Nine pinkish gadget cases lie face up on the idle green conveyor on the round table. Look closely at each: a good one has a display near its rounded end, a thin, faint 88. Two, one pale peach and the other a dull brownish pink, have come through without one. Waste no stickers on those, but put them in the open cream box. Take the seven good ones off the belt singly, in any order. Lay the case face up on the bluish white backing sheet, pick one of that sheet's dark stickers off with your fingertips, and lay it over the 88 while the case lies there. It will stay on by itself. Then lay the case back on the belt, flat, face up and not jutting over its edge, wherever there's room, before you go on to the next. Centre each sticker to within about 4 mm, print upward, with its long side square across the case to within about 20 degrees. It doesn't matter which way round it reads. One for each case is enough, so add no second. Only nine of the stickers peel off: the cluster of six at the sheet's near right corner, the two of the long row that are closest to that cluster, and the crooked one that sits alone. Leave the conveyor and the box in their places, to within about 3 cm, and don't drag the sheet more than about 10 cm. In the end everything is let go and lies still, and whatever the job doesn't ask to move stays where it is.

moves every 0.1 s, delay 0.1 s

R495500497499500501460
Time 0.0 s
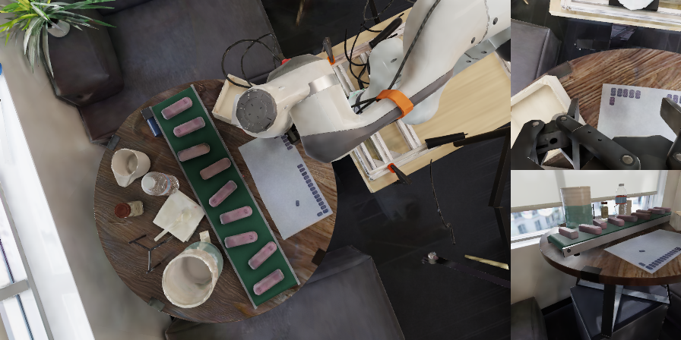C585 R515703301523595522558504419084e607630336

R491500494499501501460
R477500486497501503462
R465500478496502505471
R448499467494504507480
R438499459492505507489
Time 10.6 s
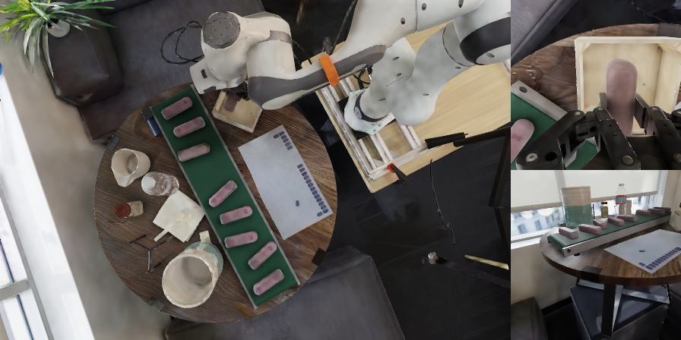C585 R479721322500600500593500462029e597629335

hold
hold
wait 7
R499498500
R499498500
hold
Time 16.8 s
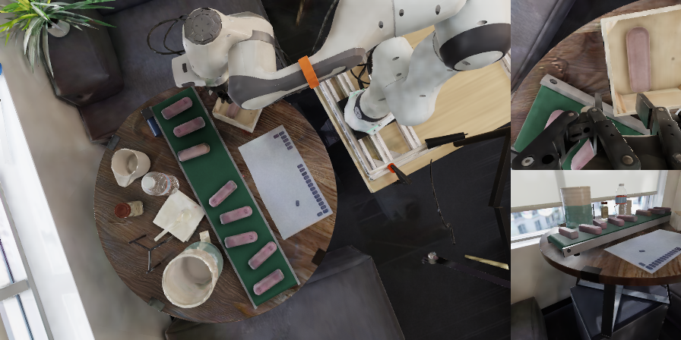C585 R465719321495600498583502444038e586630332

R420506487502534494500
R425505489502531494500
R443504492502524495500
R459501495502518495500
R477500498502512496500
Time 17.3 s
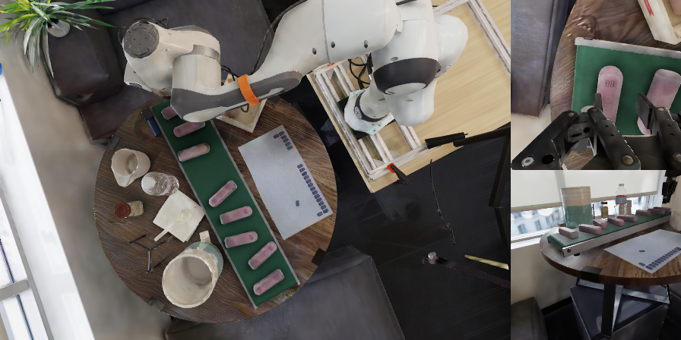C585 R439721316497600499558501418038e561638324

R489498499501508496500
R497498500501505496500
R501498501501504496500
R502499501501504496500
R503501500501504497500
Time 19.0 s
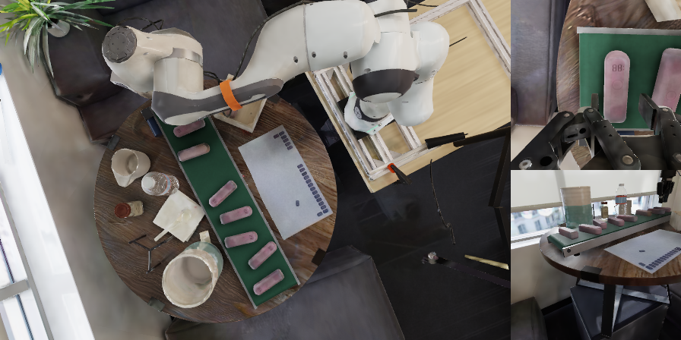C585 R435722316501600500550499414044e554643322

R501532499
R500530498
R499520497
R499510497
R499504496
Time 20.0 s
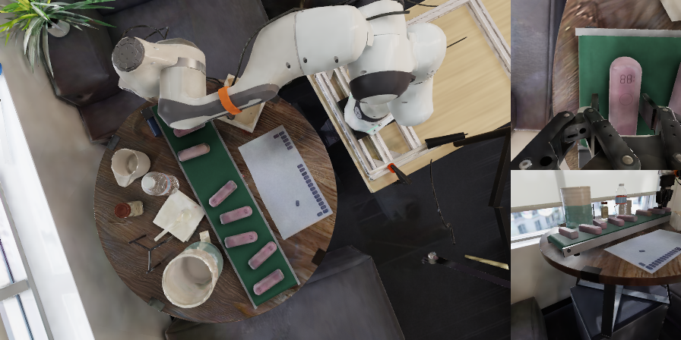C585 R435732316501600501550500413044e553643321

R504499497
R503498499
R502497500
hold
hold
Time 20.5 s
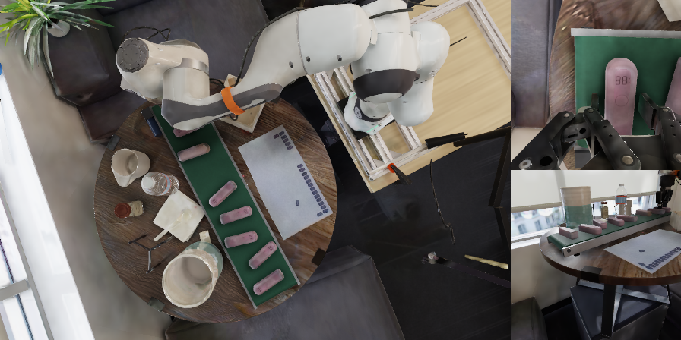C585 R435731316500600500550500414044e554642322

hold
hold
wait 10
R499501500500500499460
R499501500500500500460
R499500500500500500460
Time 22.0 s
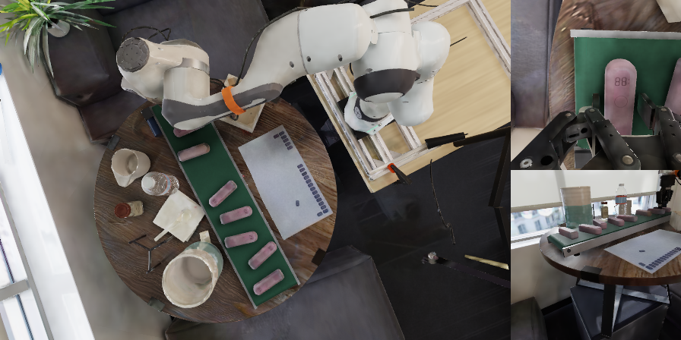C585 R436732316500600500550500414038e554642322

R499499500500500500467
R499499500500500500471
R499499500500500500471
R499499500500500500471
hold
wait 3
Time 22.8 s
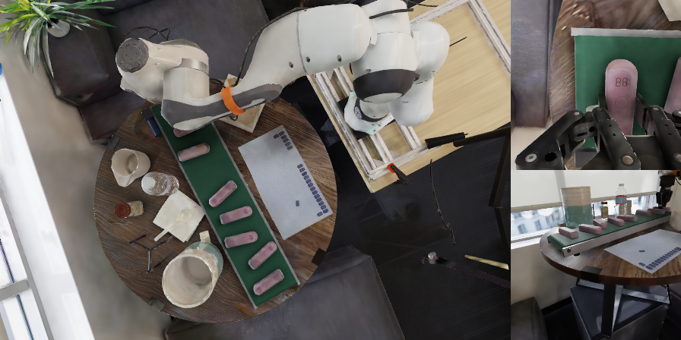C585 R435731316500600500550500414030e554642322

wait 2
R501494500
R501488500
R502475500500501499490
R505465499
R517466494500509499490
R528471489500516499490
R550482481501528499490
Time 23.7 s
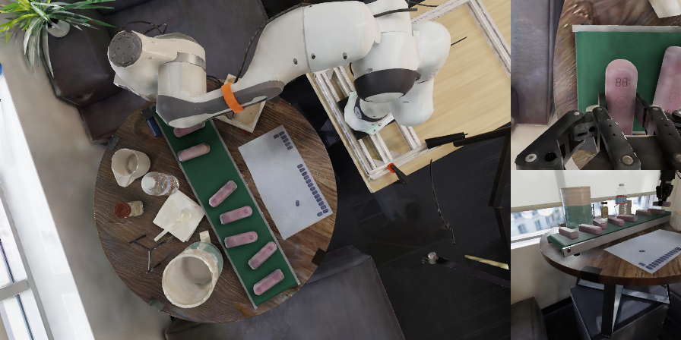C585 R434724315500600500549500413030e554642322

R567490475501536499490
R584496471502543499490
R592499470502547500490
R595500470502549501490
R596501470502550502490
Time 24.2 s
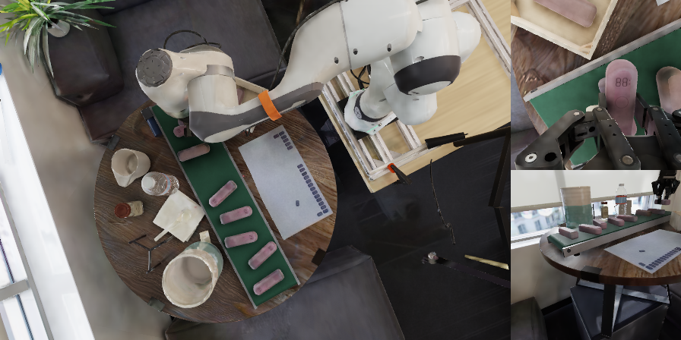C585 R452720303503600499505498400030e569635323

R595501470503550503490
R594501471503550503490
R591507472504550504490
R588513474504549504490
R576528481504543505490
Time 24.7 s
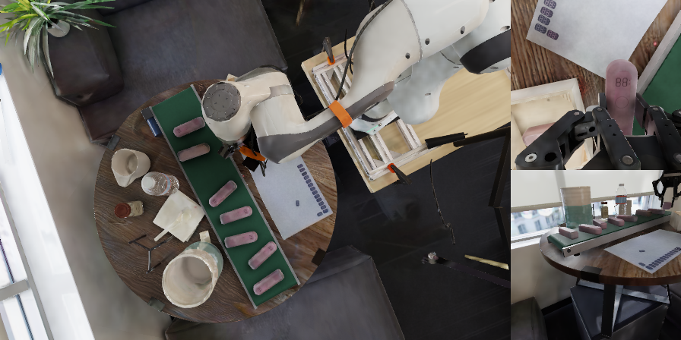C585 R484719288505600498444501417030e592629330

R565540486503536505490
R545549494502525504490
R530553500502517503490
R517545503501510503490
R510536504501505503490
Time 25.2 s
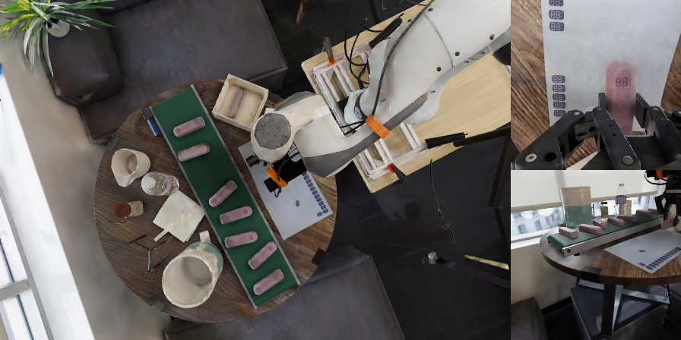C585 R506733280503600500414502449030e605629334

R506522503500503503490
R504513503500502502490
R503507502
R503504502
R503504502
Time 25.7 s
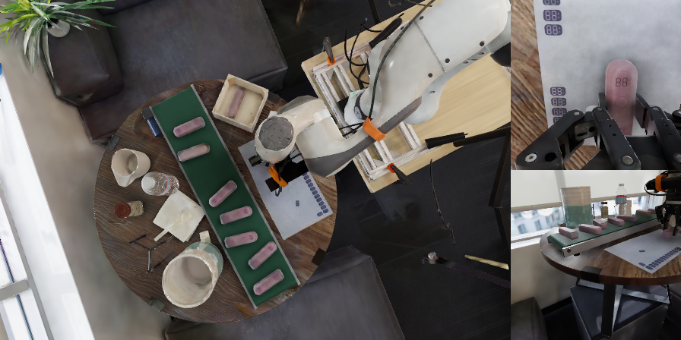C585 R507740280502600499413502451030e604629333

R503504502
R503504502
R503503502
R503501502
R502499501
R502498501
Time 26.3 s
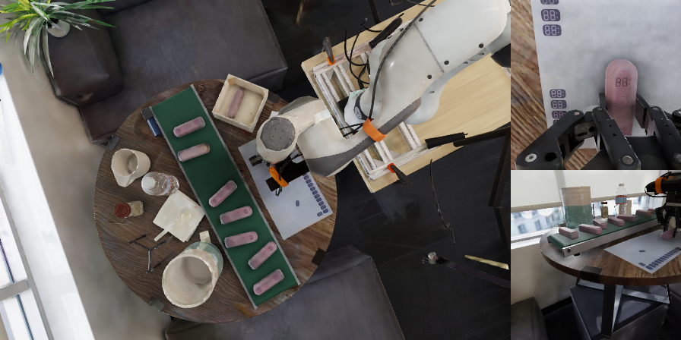C585 R507742281501600500412501452030e604629333

R501498501
R501498501
hold
hold
hold
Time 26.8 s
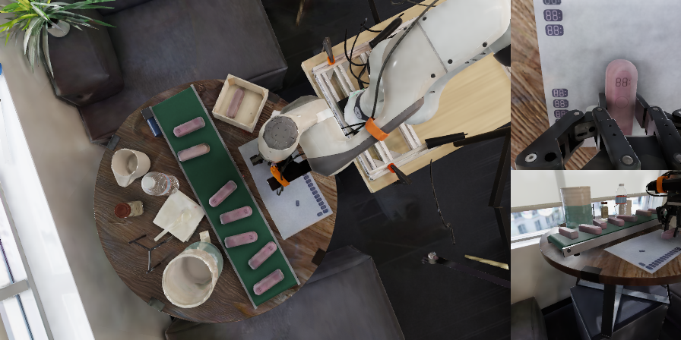C585 R508741281501600499412500452030e606629333

hold
hold
R500501500501500500515
R500501500501500500515
R500501500501500500515
R499500500501500500508
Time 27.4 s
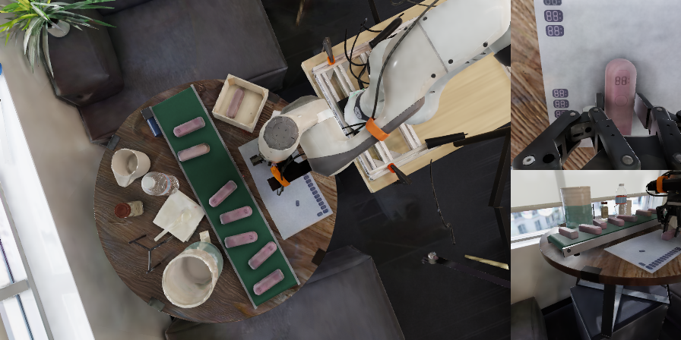C585 R508741281500600500412500452040e606629333

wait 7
R499495501
R499490501
R499479501
R500469501
R508469504
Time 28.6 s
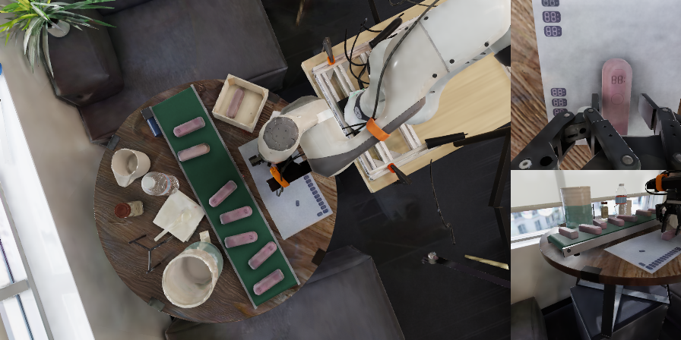C585 R507739280500600500412500452044e606629334

R516473507
R532483512
R545490516
R549499517
R548505516
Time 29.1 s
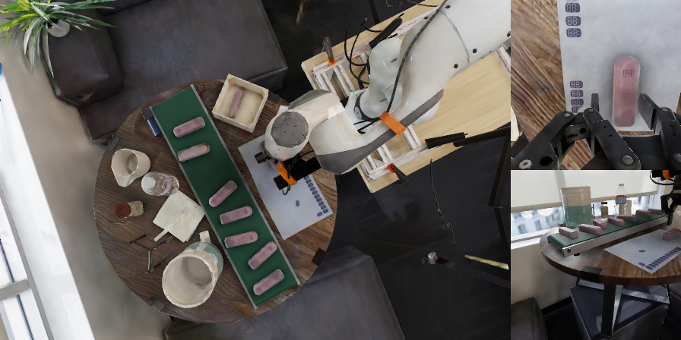C585 R513732282501600501412501452044e613631337

R537516511
R526526507
R516527502
R509524498497500500500
R505515496497500500500
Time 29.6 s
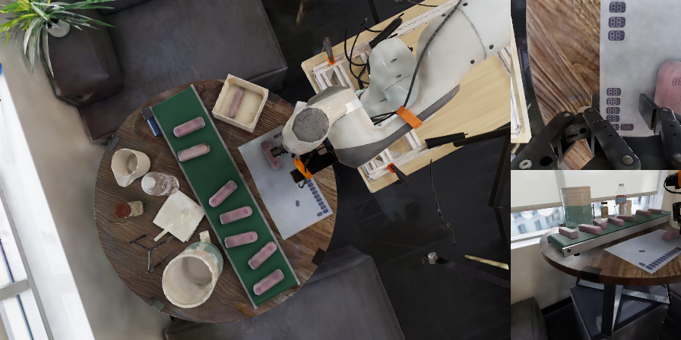C585 R523738287501600503412502452044e622633340

R503508494497500500500
R502504494497500501500
R502502493497500501500
R502502494497500500500
R503502494497500500500
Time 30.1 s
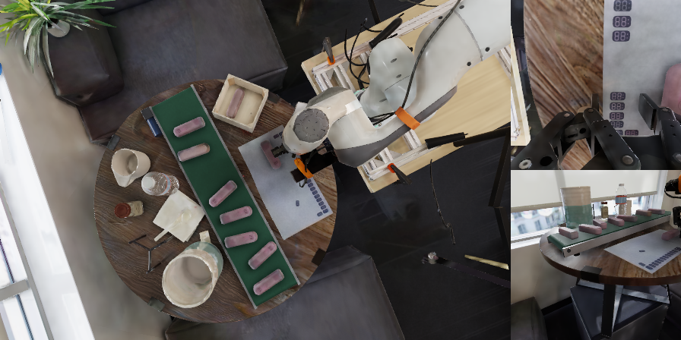C585 R523740288501600503412502452044e622633340

R503502494497500500500
R503502495
R503501496
R502499498
R501499499
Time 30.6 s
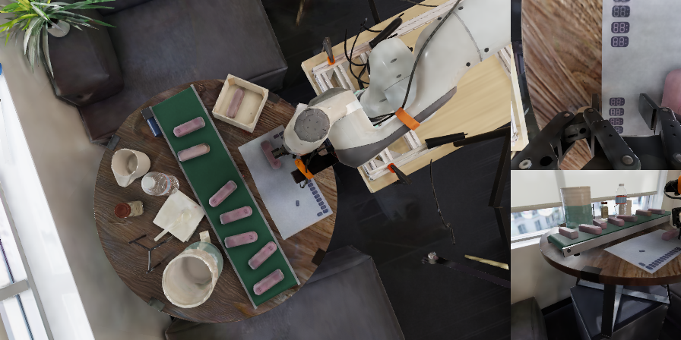C585 R523741286500600501412501453044e622633341

hold
hold
hold
hold
hold
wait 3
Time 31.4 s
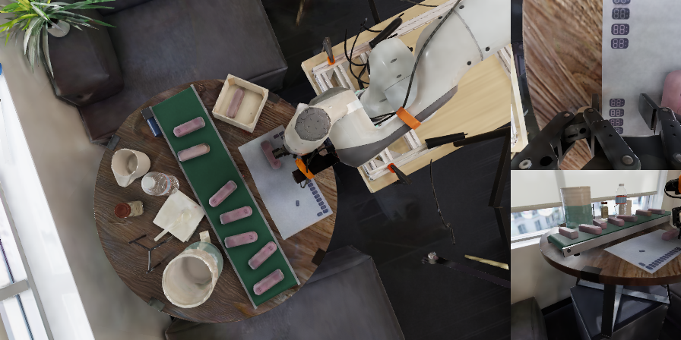C585 R524741286500600500412500453044e622633341

hold
R500500500500500500484
R501501500500499500484
R501502500500499500486
R501504500500500500495
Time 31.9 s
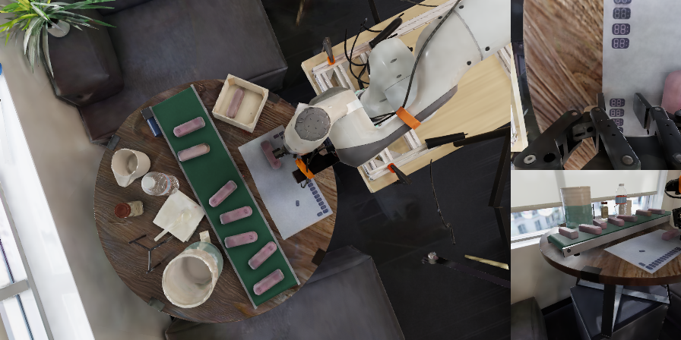C585 R524741286500600500412500452031e622633341

R500505500
R500505500
R499506500
R499506499
R499506499
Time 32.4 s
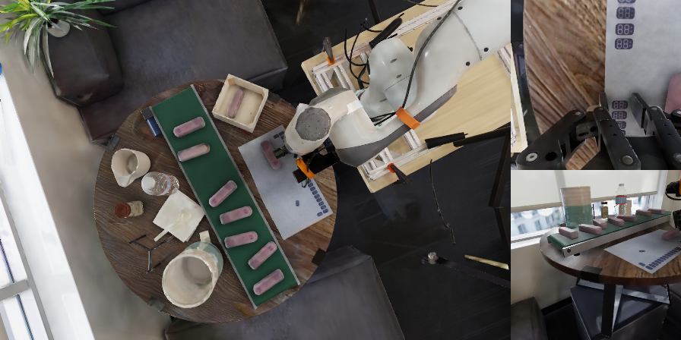C585 R524743286500600500412500452028e622633341

R499506499
R499506499
R499506499
R499506499
R499506499
R499506499
R499506499
R499506499
R499506499
R499506499500500499472
R499506499500500499472
R499507500500500499474
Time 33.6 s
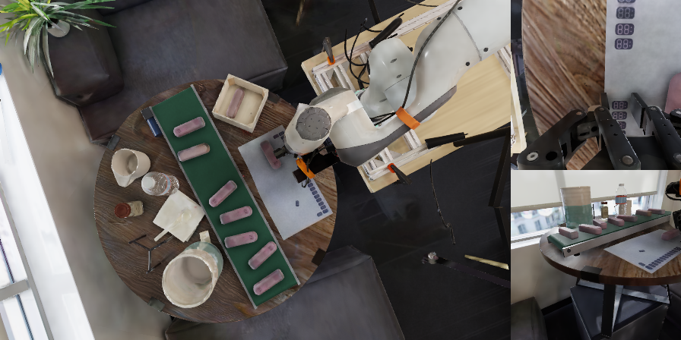C585 R524743286500600500412499452022e622633341

R500507500501500499483
R500507500501500499484
R500507500501500499484
R500507500501500499484
R500507500
R500507500
R500507500
R500507500
R500507500
R500507500
R500501500
R500495500
R500480500
R499465499
R491459492
R483457486
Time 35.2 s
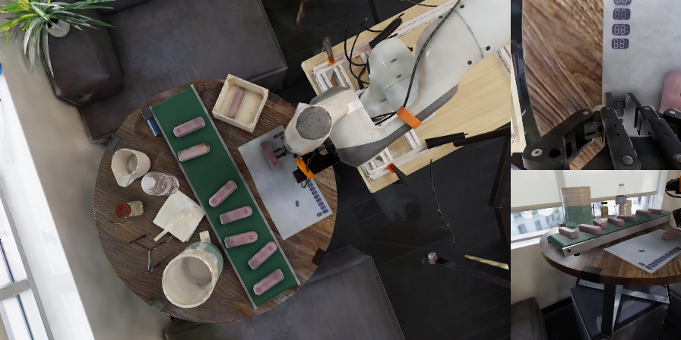C585 R523741286499600499412499452016e622633341

R474469477
R467481470502501497490
R471494472503501496490
R476502476503501496490
R484508484503502496490
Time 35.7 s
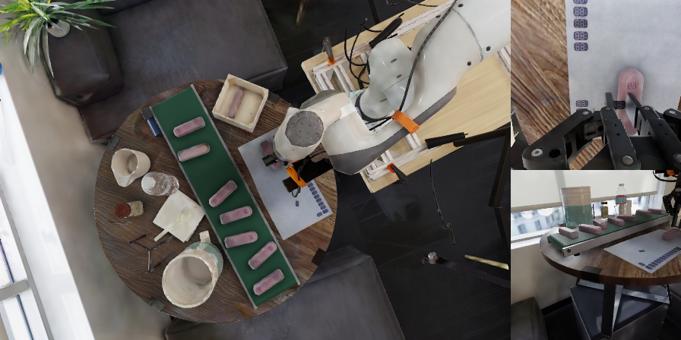C585 R514731278498600498413497451016e616632338

R490510490502502498490
R493506493501503499490
R496501495
R497496496
R497495496
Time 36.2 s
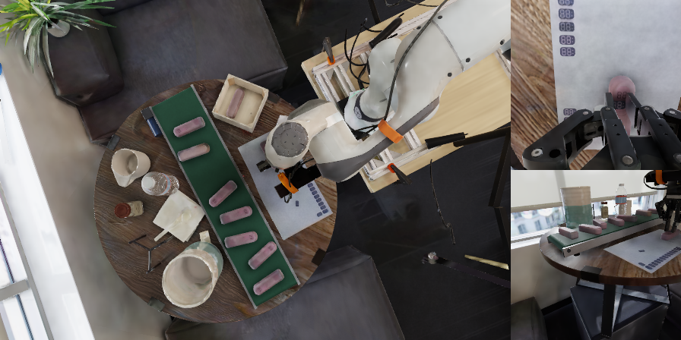C585 R512735276501600499413500450016e609630334

R497494496
R497494497
R497495497
R498497499
R498499501
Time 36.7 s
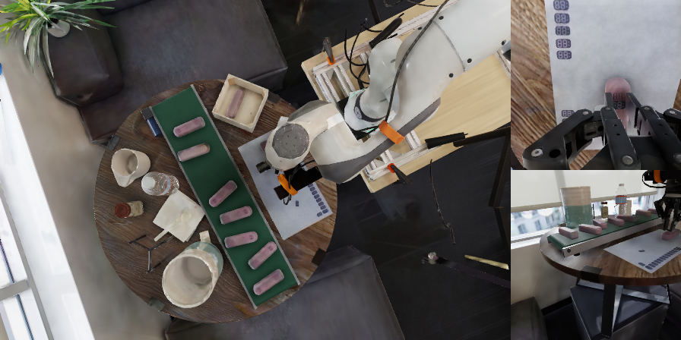C585 R511734275500600499412499452016e609630334

R499500503
R500501503
R501500502
R502500501
R502499501
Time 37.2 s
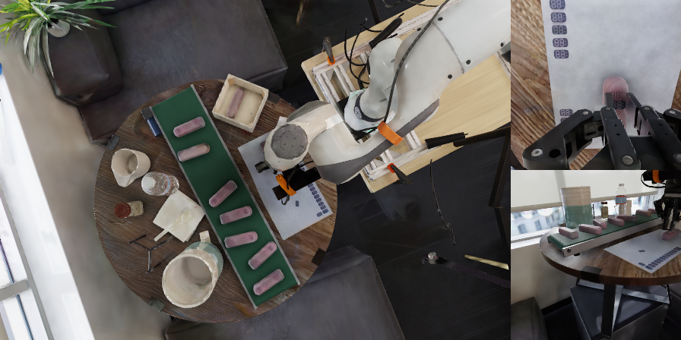C585 R511734275500600499412500453016e609630333

hold
hold
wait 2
R501501498
R502502496
R502503495
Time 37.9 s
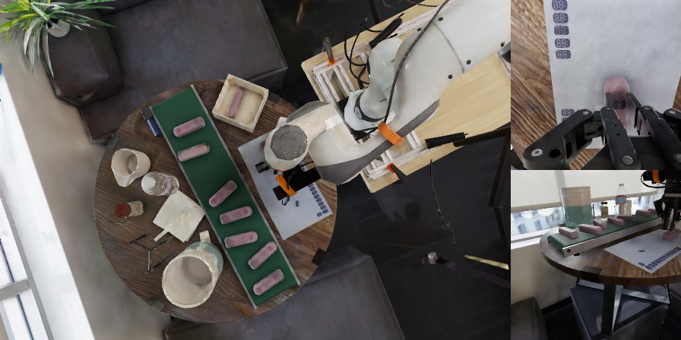C585 R511734275501600500412500453016e609630333

R502505495
R501506496
R501507497
R500506497
R500505497
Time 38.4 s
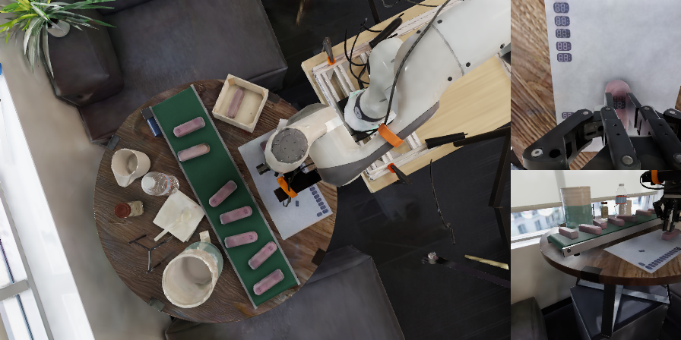C585 R512735274501600500412501452016e609630333

R500504497
R499503497
R499503497
R499503497
R499503497
R500502498
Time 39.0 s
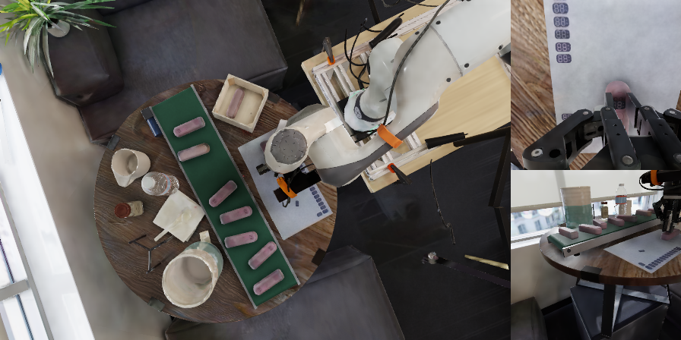C585 R512735274501600500412501452016e608630333

R500502498
hold
hold
hold
hold
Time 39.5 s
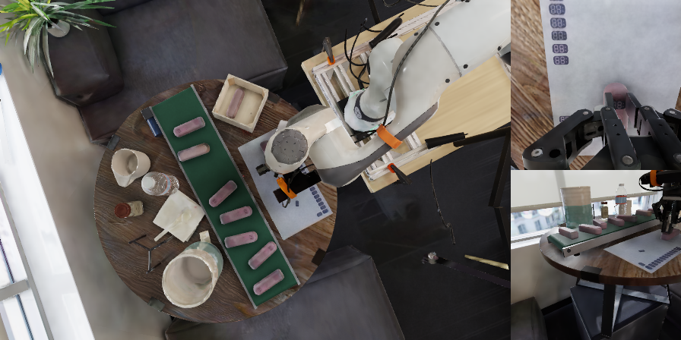C585 R511736273500600500412500452016e608630333

hold
hold
hold
R500499501500500500528
R500499501500500500528
R500499501500500500528
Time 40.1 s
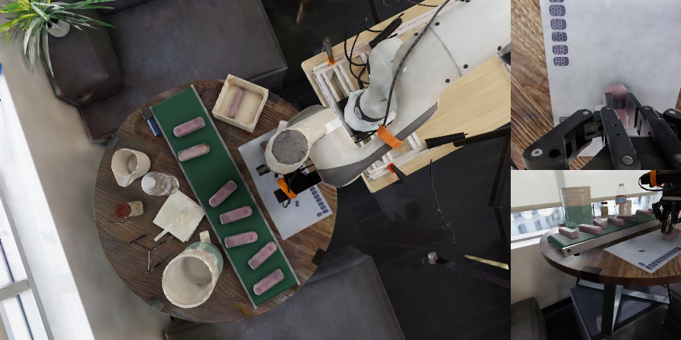C585 R512736273501600500412500452016e608630333

R500499501500500500520
R500499501500500500512
hold
hold
hold
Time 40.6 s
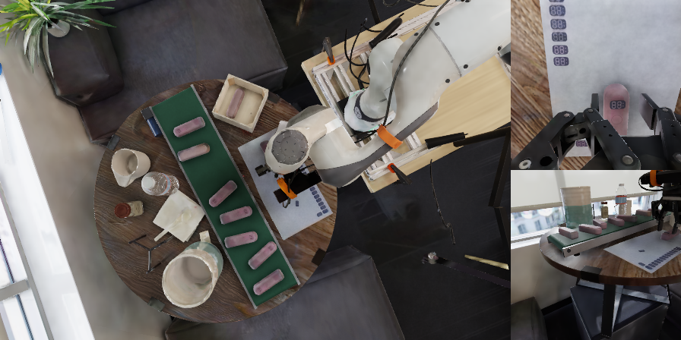C585 R512736273500600500412500452045e608630333

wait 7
R499501504
R497502507
R493508516
R489514523
R488516523
R487517521
R489513515502497501500
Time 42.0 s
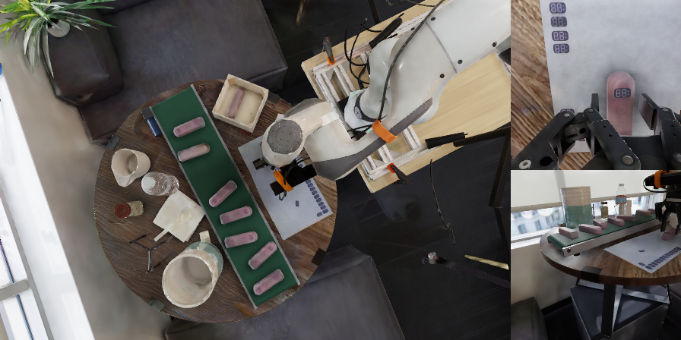C585 R510738278502600498411501454045e608630334

R491509510502497501500
R492506506502497502500
R492505506502497502500
R492504506502497502500
R492504506502497501500
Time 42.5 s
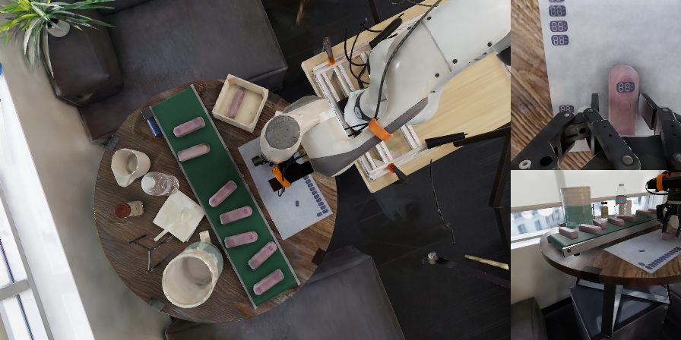C585 R509740280502600498411500454045e607630333

R493504505502498501500
R495503503
R497502501
hold
R500499498
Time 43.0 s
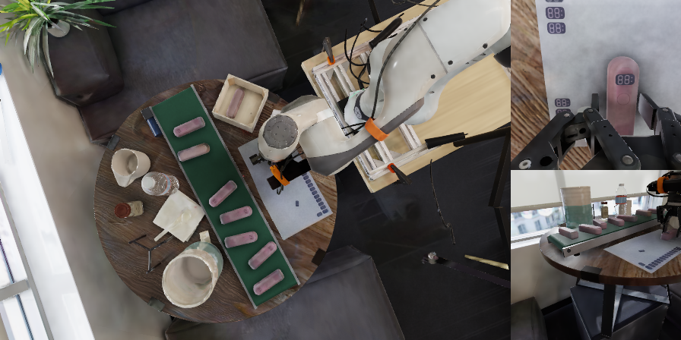C585 R508741281501600499412500452045e606629333

R500498499
R499498499
R499498500
hold
hold
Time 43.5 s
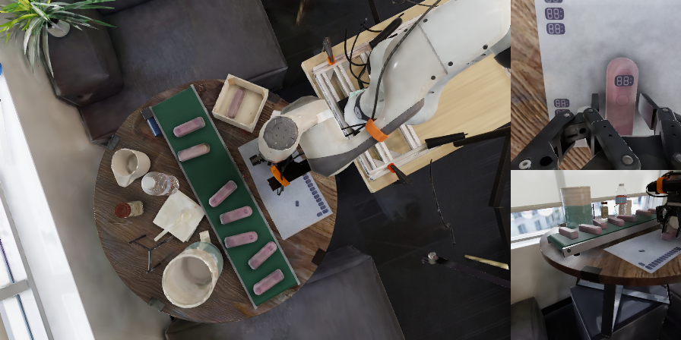C585 R507741281500600500412500452045e606629332

hold
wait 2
R501500500500500500460
R501500500500500500460
R501500500500500500460
R501500500500500500467
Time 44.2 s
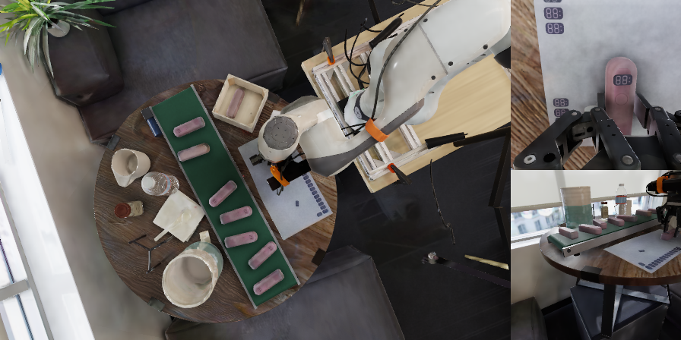C585 R507741281500600500412500452033e606629332

R501500500500500500471
R501500500500500500471
R501500500500500500471
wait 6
R501494500
R501489500
R501474500
R501460501
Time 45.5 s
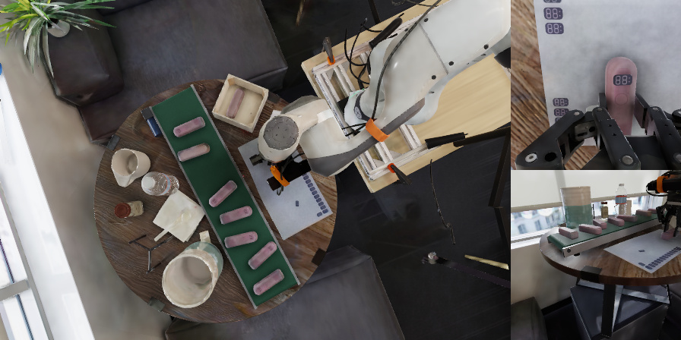C585 R507740281500600500412500452030e606629333

R492449504500495499490
R484444508500490499490
R466451518500479499490
R451461526501470499490
R436478534501462498490
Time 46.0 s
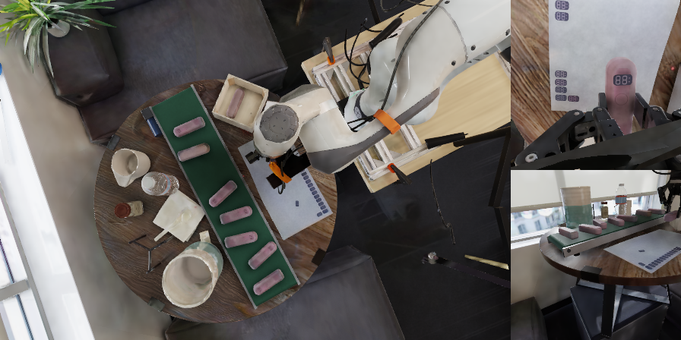C585 R502723283498600500419498441030e608630334

R426492536501457497490
R419501536502453496490
R416505536502452496490
R414505535503451497490
R414504534503451497490
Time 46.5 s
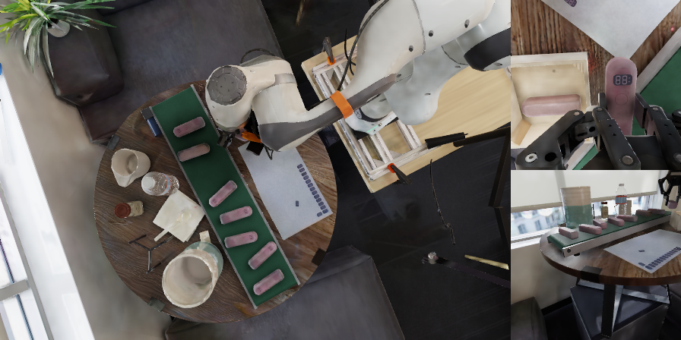C585 R480718296498600498457498410030e595629332

R415503533502451497490
R415503532501451497490
R421503528499454497490
R426503525499458497490
R441506517499468497490
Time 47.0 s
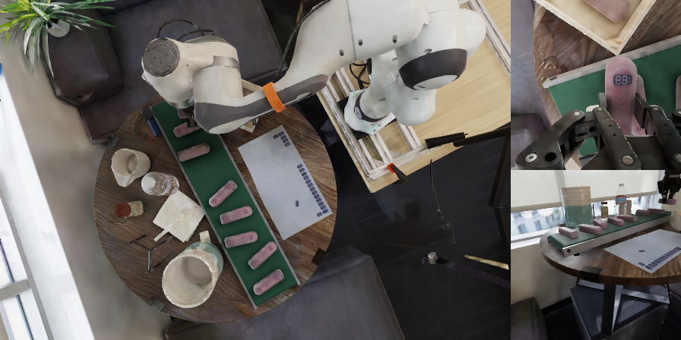C585 R449719311498600502523502403030e570634325

R453509510499476497490
R470519502499485497490
R482528498498491498490
R490530496498495498490
R492528496497497499490
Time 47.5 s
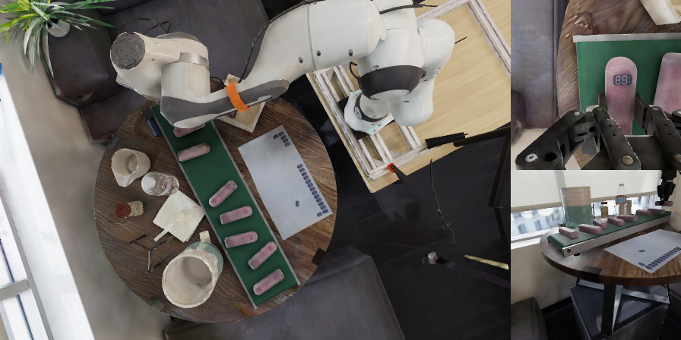C585 R437724316501600503546502411030e556641322

R492520497497498501490
R492513497497499502490
R494508497497499502490
R495505497497499502490
R495505497497499502490
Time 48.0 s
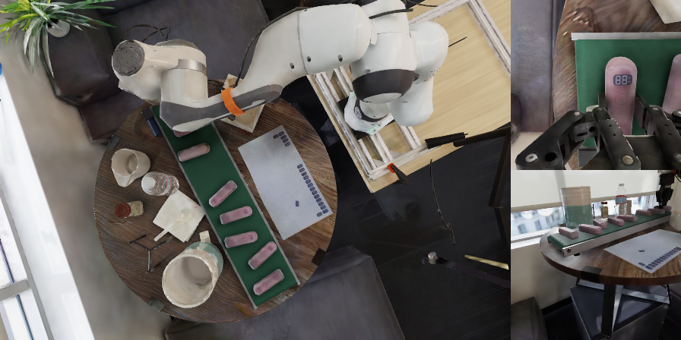C585 R436729316502600503547502412030e554643321

R495505497497500502490
R495505497497500501490
R497504498
R497503499
R498502500
hold
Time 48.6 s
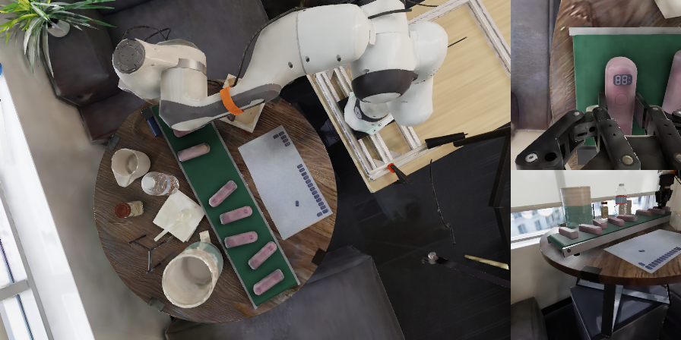C585 R435730315501600501548500412030e553643322

hold
hold
hold
R500499500500500500515
R500499500500500500515
R500499500500500500515
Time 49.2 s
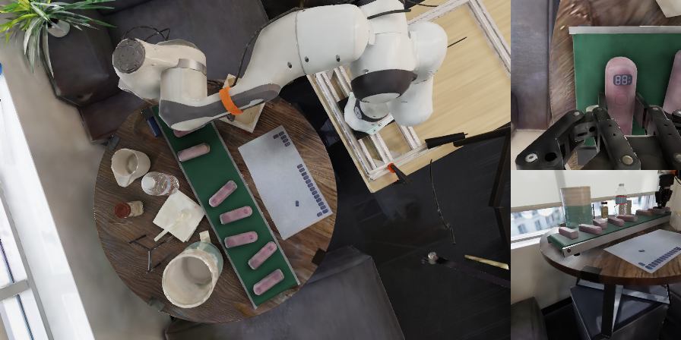C585 R435731315501600500548500412033e553643322

R500499500500500500509
hold
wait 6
R500494500
R500488500
R501477499
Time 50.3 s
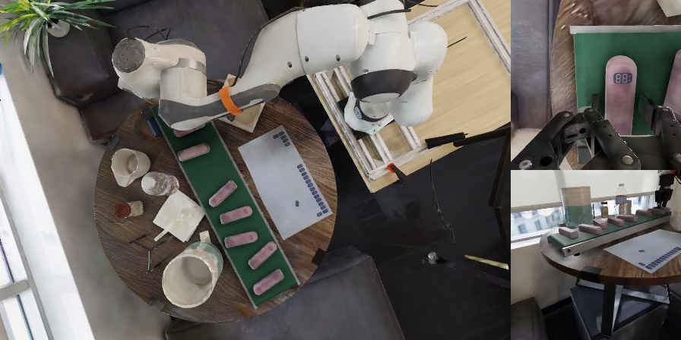C585 R434730315501600500548500412045e553643322

R503467499
R512470491500501499500
R519477483500502498500
R530488470501505498500
R538495461501508497500
